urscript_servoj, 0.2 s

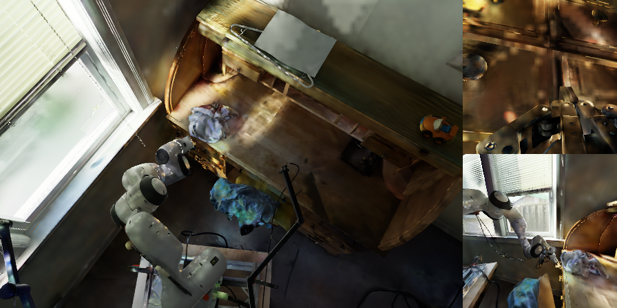R joints 51 67 -32 -108 12 191 45, 665 170 90, 55 -18 -81, 27 96 -3, 1. Camera 88 -115 1666, 32 3 -95, 10 -99 0
servoj([0.8878, 1.1688, -0.5533, -1.8802, 0.2171, 3.3299, 0.7916])
rq_move(254)

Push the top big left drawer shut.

servoj([0.8803, 1.1719, -0.5527, -1.8715, 0.2165, 3.3278, 0.7878])
